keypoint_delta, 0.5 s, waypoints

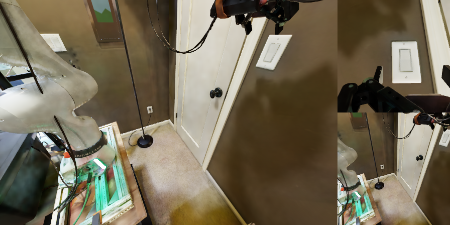R 309 1 438, 64 71 30, -42 0 91, 84. Camera 1222, -1 59 81, 100 1 0

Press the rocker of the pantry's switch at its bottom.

R502500501502500497498500505
